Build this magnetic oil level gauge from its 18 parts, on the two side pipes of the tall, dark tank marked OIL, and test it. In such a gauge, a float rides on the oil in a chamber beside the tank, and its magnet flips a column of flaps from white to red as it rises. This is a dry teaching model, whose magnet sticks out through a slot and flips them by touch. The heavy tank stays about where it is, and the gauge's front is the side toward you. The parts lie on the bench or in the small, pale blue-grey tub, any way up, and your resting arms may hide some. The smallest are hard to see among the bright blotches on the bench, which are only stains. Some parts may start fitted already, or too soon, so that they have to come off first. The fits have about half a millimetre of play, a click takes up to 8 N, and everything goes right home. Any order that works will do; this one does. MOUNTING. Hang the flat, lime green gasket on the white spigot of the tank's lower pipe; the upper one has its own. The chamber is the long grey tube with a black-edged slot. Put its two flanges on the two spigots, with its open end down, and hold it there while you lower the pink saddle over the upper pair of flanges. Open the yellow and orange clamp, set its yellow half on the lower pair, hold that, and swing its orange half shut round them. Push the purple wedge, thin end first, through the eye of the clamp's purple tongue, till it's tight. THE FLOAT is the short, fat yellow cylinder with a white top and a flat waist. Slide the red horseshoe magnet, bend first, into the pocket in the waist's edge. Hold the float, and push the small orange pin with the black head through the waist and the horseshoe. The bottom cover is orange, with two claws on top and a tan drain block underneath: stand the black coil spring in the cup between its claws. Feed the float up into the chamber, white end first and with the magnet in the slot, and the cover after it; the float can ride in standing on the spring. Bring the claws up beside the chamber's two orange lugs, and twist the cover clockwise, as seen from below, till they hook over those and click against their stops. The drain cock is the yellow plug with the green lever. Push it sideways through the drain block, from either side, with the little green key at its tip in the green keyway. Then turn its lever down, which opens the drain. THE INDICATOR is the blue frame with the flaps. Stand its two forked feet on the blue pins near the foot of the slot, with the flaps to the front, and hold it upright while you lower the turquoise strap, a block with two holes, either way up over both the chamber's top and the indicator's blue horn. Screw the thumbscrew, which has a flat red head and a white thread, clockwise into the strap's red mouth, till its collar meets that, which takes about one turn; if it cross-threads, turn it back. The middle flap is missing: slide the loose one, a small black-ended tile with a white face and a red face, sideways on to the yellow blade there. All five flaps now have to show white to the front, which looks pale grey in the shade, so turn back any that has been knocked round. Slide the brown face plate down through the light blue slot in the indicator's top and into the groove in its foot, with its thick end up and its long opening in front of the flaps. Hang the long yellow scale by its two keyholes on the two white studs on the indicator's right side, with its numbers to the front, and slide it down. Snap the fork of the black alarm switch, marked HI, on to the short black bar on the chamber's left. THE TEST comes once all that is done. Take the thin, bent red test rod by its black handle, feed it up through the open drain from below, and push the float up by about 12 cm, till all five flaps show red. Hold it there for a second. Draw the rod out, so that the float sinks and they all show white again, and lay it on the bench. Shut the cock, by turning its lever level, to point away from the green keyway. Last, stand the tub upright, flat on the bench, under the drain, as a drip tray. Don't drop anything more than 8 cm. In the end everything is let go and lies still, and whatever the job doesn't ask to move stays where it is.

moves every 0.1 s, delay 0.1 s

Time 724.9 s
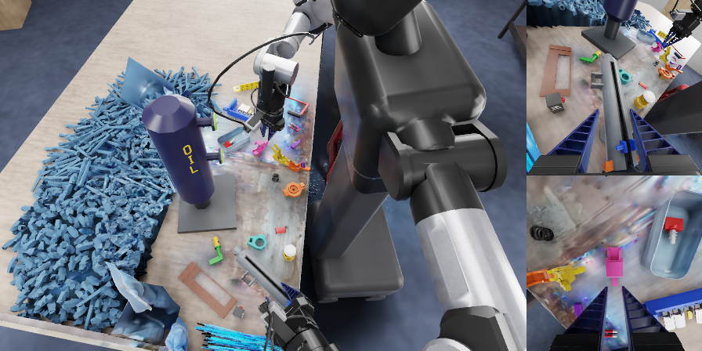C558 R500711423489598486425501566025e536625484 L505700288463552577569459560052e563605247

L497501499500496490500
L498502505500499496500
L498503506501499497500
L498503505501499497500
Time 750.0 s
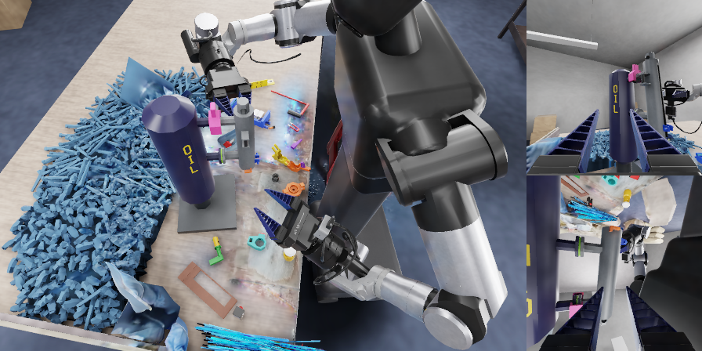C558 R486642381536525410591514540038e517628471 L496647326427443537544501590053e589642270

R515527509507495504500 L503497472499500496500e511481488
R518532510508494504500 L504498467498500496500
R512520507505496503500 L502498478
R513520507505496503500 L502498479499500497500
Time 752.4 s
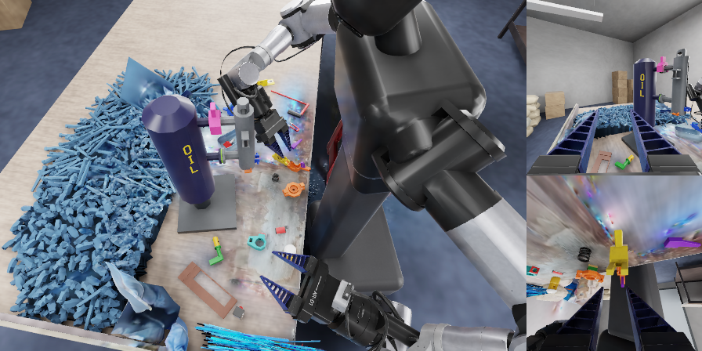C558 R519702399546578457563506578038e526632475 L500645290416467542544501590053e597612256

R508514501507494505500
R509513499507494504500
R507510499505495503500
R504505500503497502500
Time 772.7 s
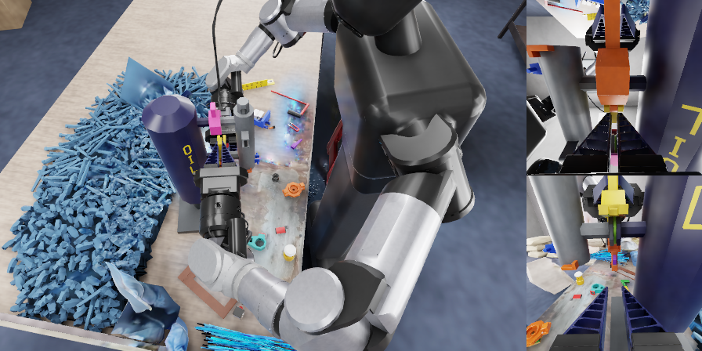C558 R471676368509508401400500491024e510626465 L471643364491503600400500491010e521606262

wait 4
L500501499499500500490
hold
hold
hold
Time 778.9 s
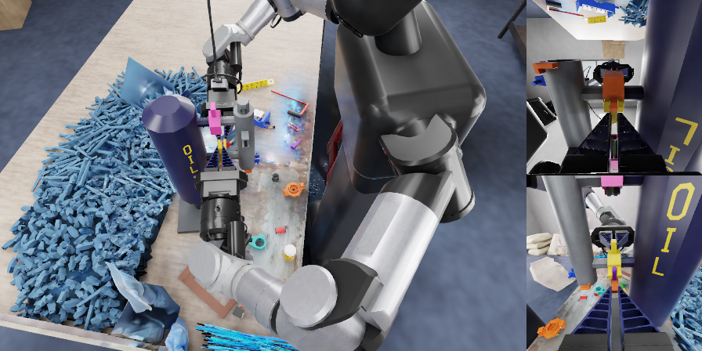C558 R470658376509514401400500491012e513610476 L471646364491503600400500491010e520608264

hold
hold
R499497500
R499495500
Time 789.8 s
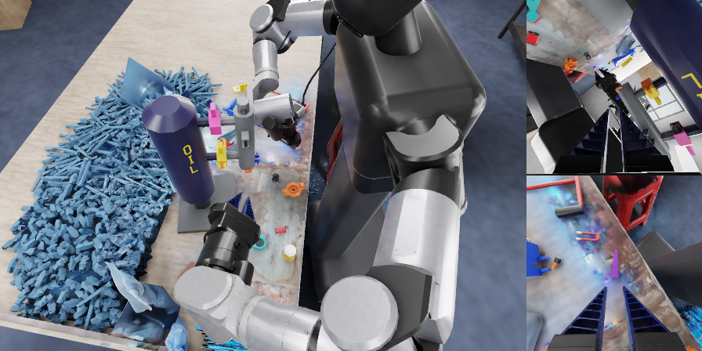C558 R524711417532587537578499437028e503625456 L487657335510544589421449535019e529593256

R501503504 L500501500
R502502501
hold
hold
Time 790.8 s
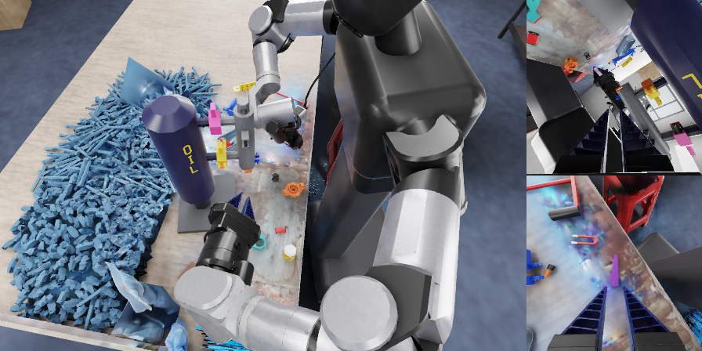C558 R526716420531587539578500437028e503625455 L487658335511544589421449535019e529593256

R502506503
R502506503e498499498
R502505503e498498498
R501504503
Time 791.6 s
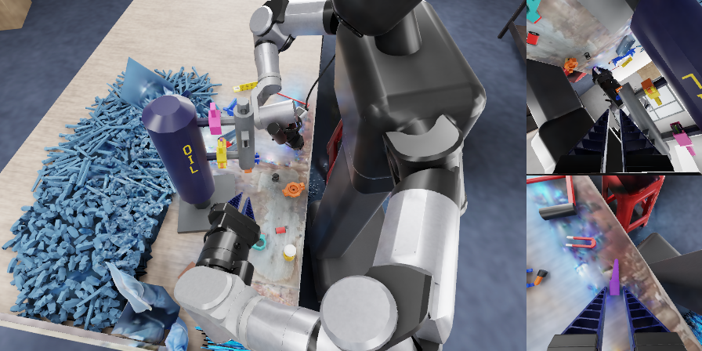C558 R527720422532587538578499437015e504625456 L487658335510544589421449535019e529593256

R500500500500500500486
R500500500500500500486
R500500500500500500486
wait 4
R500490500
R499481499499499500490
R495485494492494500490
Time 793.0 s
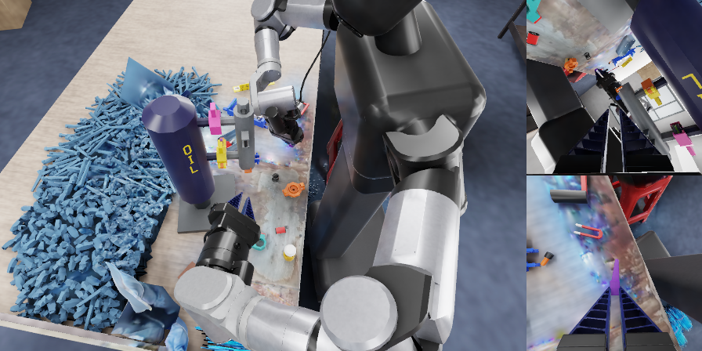C558 R524713419529592527586487451015e505618463 L487658335510544589421449535019e529593256

R478481490486488502490
R476478489486488503490
R474477488486489504490
R474475488486489505490e512482518
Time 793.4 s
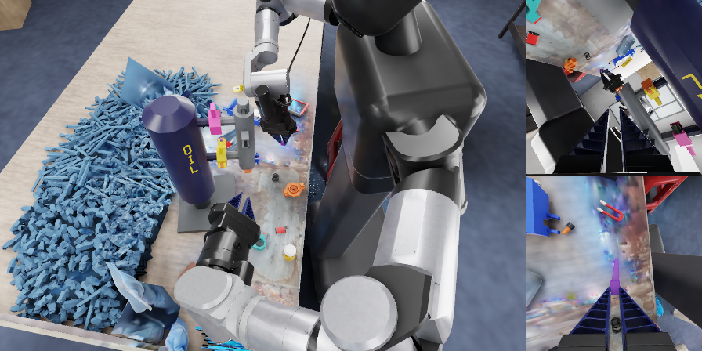C558 R514704414522597510595481473015e508609471 L487658335510544589421449535019e529593256

R473474488486488506490e513484517
R475473487486489506490
R475473487486489507490
R476473487486489508490
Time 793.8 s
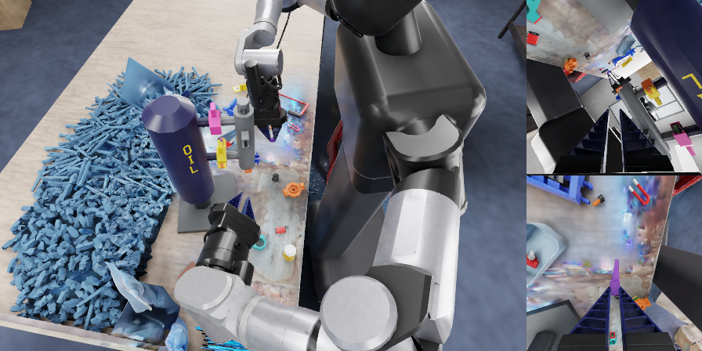C558 R505695410515599495599485492015e512602476 L487658335510544589421449535019e529593256

R477473487487490508490
R479474486487490509490
R479474485487490510490
R483476486487491510490
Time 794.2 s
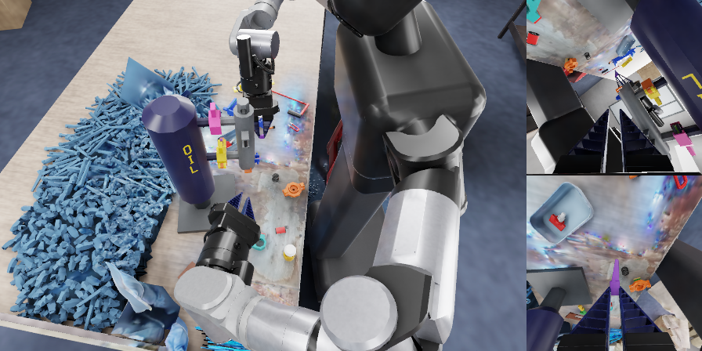C558 R495683403504597475599499512015e518595482 L487658335510544589421449535019e529593256

R484476485487491510490
R487477485488492511490
R487478485487492512490
R491480485488492511490
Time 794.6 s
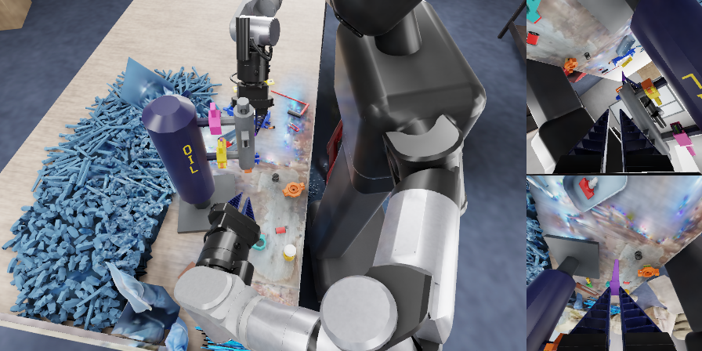C558 R490675397494591459596516522015e523592485 L487658335510544589421449535019e529593256

R490481485488493512490
R493481484488493513490
R494483485489493513490
R496483485489493513490
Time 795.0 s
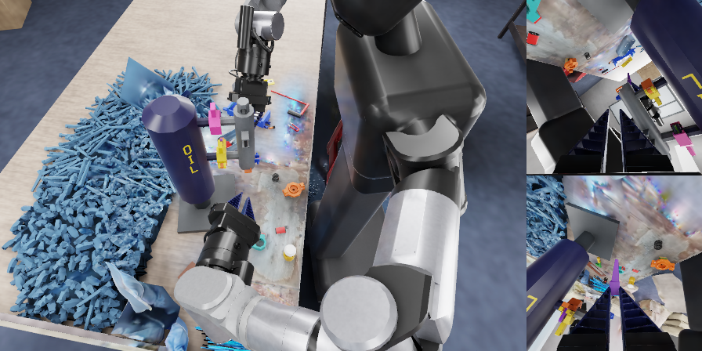C558 R486667391484580442588537528015e528590488 L487658335510544589421449535019e529593256

R497484485489494513490
R499486486489495514490
R500487486489495514490
R501489486490496514490
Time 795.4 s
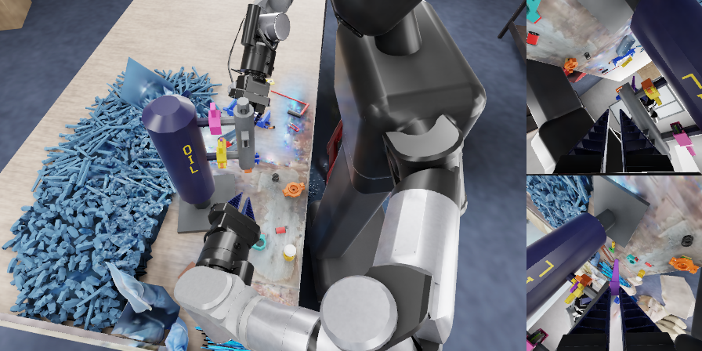C558 R484661385475565428575560528015e532591489 L487658335510544589421449535019e529593256

R500489486490496515490
R503489486490496515490e513524505
R502490488490497514490
R503491489490497515490
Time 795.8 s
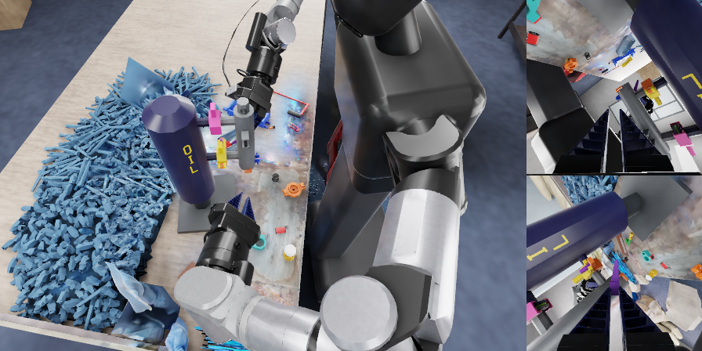C558 R485656378467545417555581522015e539601491 L487658335510544589421449535019e529593256

R502492491491498515490
R502494492491499515490
R502494492491499516490
R502495495492500516490
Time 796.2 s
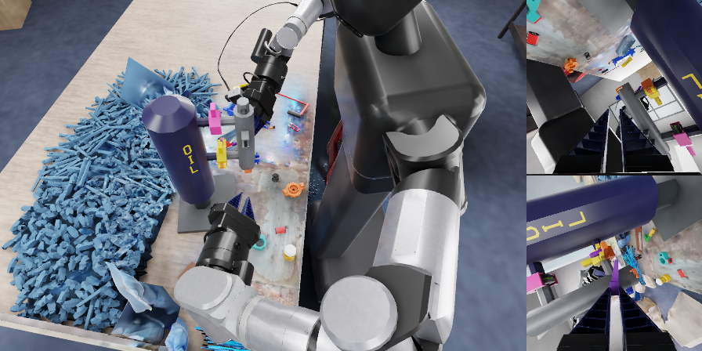C558 R487653374462525411533594512015e551621488 L487658335510544589421449535019e529593256

R501495496492500516490
R501496498492500517490
R501497500492500517490
R497499501495501511490
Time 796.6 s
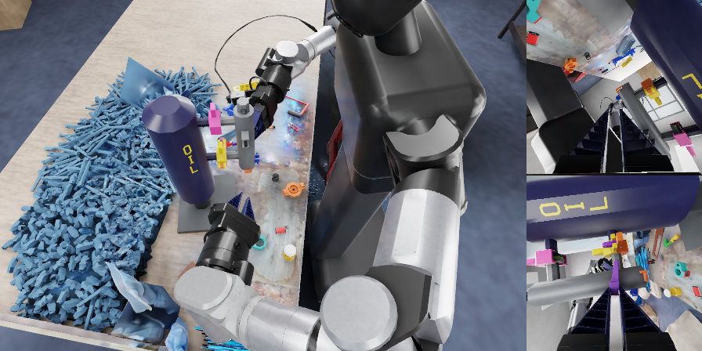C558 R488651372459504409507600502015e565639479 L487658335510544589421449535019e529593256

R493500501497501505490
R493499501498500504490
R493499500499500504490
R496499500
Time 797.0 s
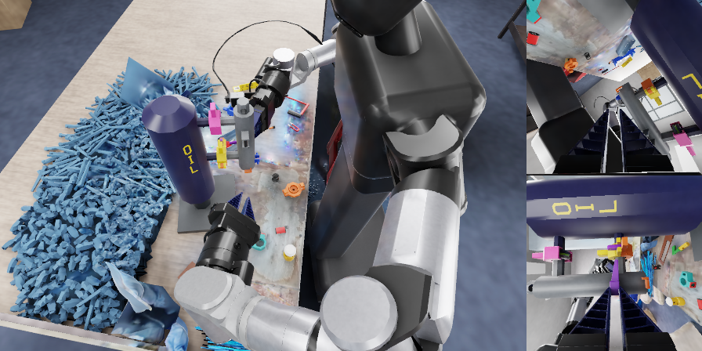C558 R486652373458499409501600499015e568645473 L487658335510544589421449535019e529593256

R498499500
hold
hold
R500498500
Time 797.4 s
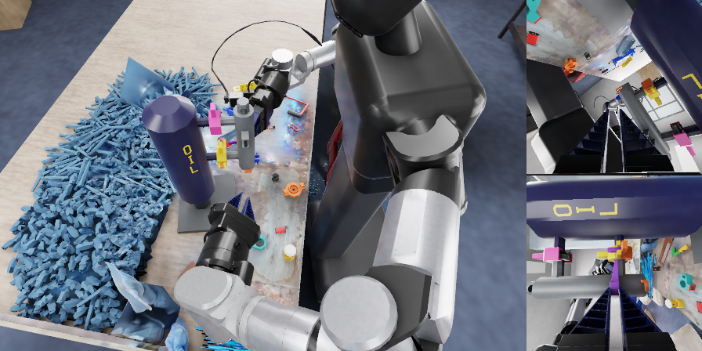C558 R485652373458499409500600499015e568646472 L487658335510544589421449535019e529593256

R500498500
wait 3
R498499499
R495499499499501501490
R493500499
R496501500
hold
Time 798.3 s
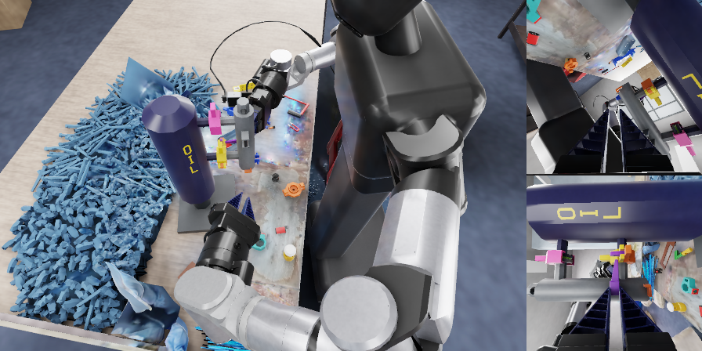C558 R484651372458498409499600498015e567647472 L487658335510544589421449535019e529593256

hold
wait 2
R499502500
R499502499
hold
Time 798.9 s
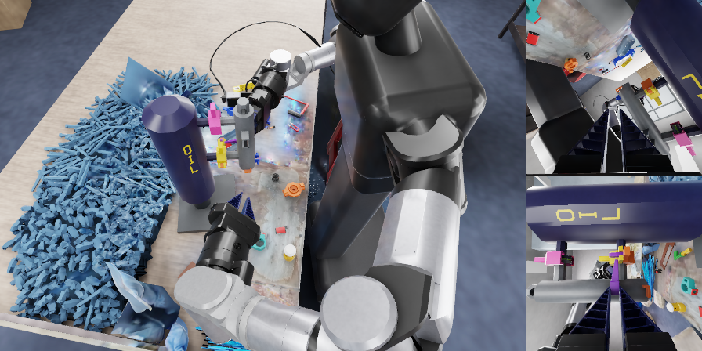C558 R483652372458498409499600498015e567647471 L487658335510544589421449535019e529593256

hold
R497500500
R495500500
R494500500
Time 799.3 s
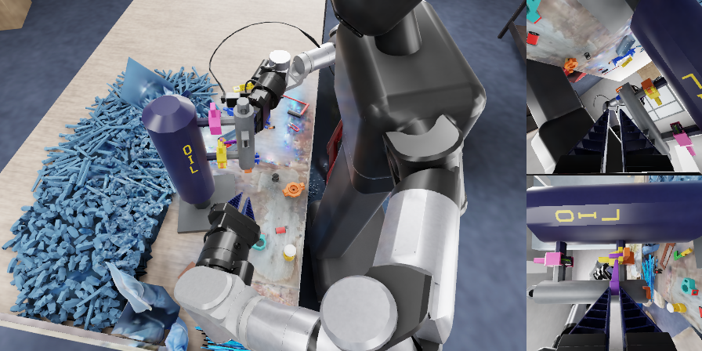C558 R482652372458498409499600498015e566647471 L487658335510544589421449535019e529593256

R496501499
R495500500
R493500501
R500500500500500500490
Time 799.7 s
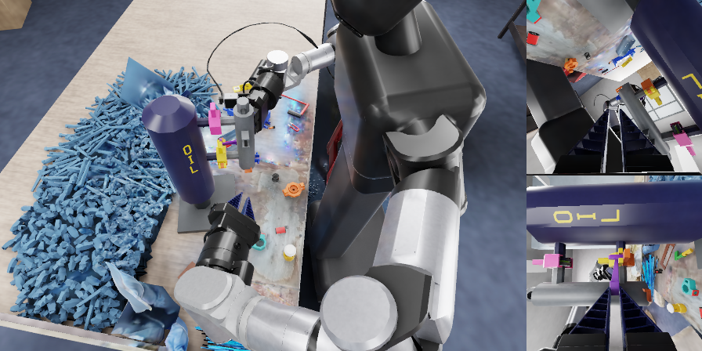C558 R482652372459498409500600498015e564647471 L487658335510544589421449535019e529593256

R500500500
hold
hold
hold
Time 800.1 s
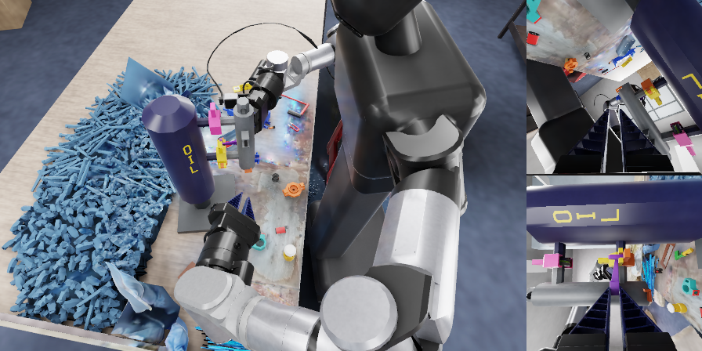C558 R482652371459498409500600497015e564647471 L487658335510544589421449535019e529593256

R502500500
R504500501
R504500500500499500490
R502500500
hold
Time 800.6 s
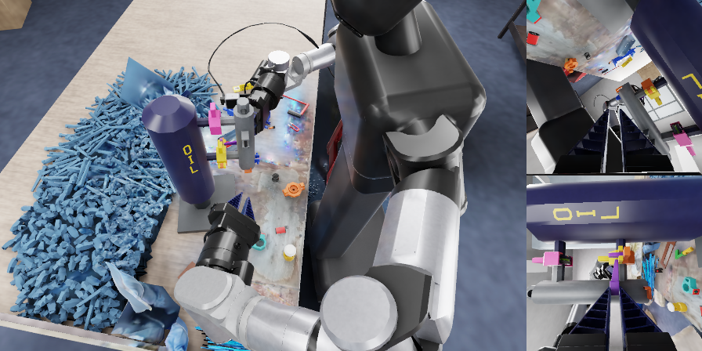C558 R483652371459497409500600497015e565647471 L487658335510544589421449535019e529593256

R500500503
R499500505
R499501504
hold
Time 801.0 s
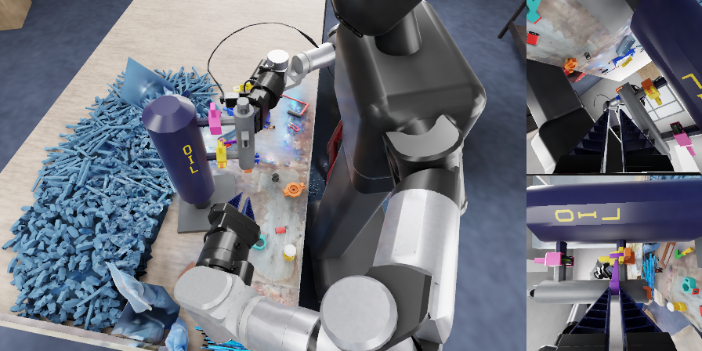C558 R483651372459497409500600497015e565647471 L487658335510544589421449535019e529593256

R498500500
R496500500
R494500500
R496500500
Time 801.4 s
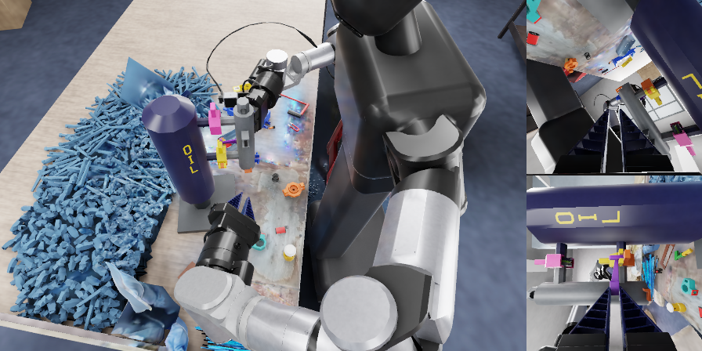C558 R482652372460497408500600497015e564647471 L487658335510544589421449535019e529593256

R494500500
R500500500500500500490
R500500500
hold
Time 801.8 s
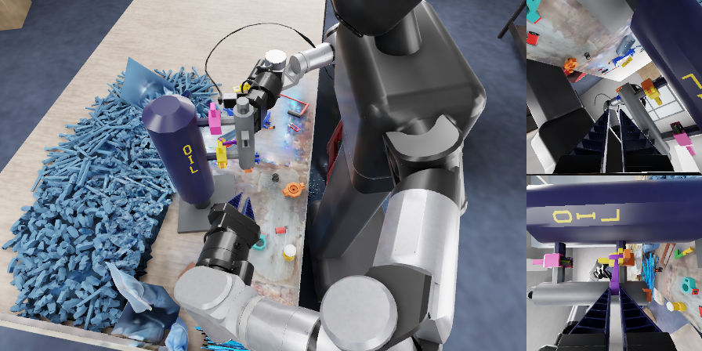C558 R482652372461497408500600497015e563647471 L487658335510544589421449535019e529593256

hold
hold
R502500500
R504500500
R504500500
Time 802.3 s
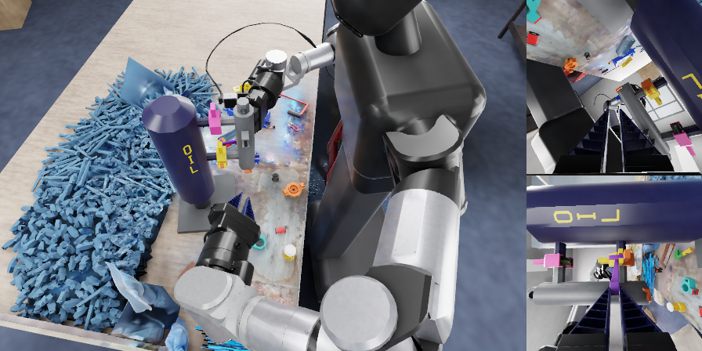C558 R482652372460497408500600497015e564647471 L487658335510544589421449535019e529593256

R502500500
hold
R500500502
R499500503500500501490
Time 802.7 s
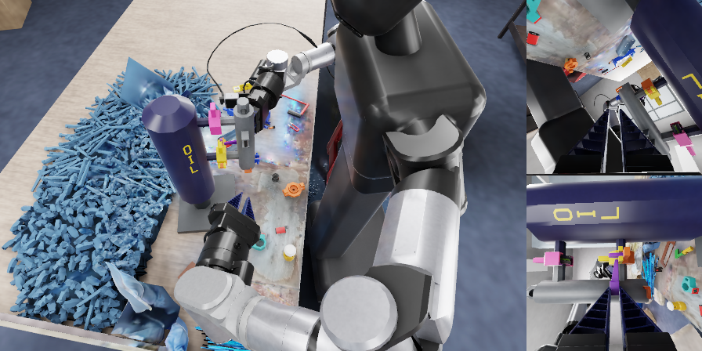C558 R483651372460497408500600497015e565647471 L487658335510544589421449535019e529593256

R500500502
hold
R498500500
R496500500
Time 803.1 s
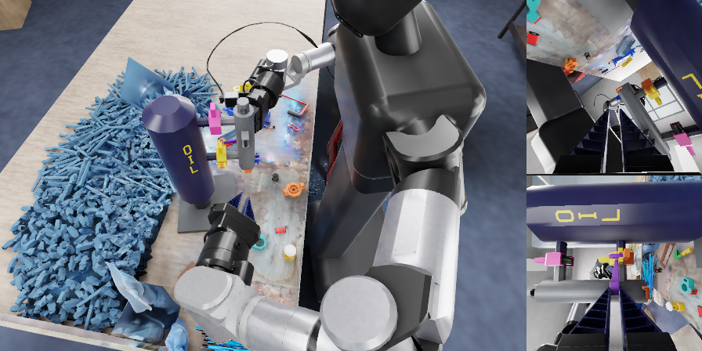C558 R482652373460497408499600498015e564647471 L487658335510544589421449535019e529593256

R494500499
R497499499
R497500499
R496500499
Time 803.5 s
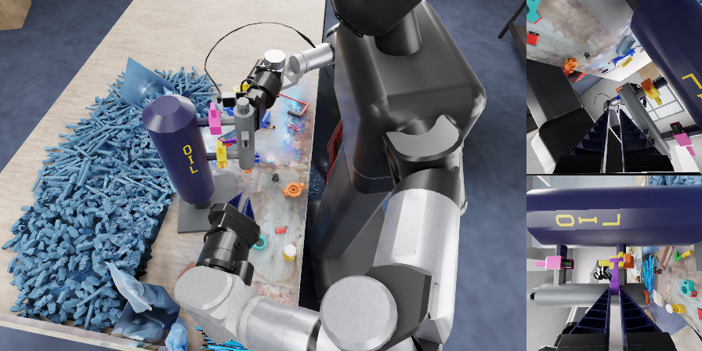C558 R480652373460497408499600498015e563648471 L487658335510544589421449535019e529593256

R494500499
R497500499
R497500499
R495501499
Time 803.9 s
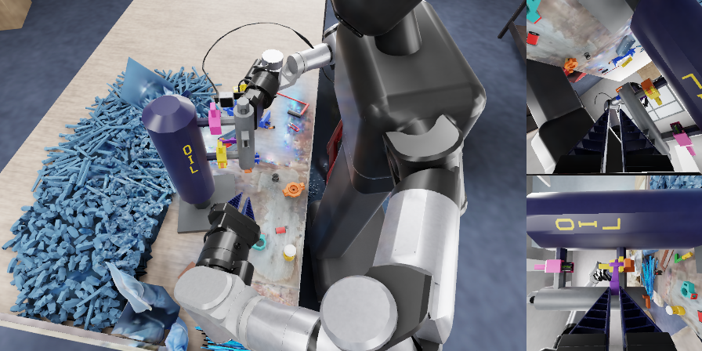C558 R479652373460497408499600498015e561648471 L487658335510544589421449535019e529593256

R494500499
R497500499
R497500499
R495501499
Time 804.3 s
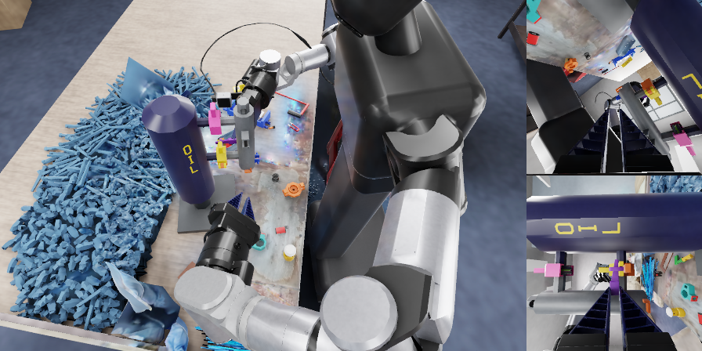C558 R477652372460497408499600498015e559648471 L487658335510544589421449535019e529593256

R494500499
R497500499
R500500500
hold
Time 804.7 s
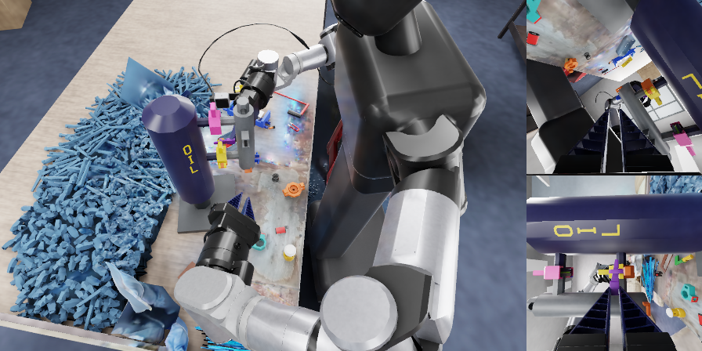C558 R476652372460497408499600497015e558648470 L487658335510544589421449535019e529593256

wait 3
R497500500
R495500501
R493500501500501500490
R500500500500500500490
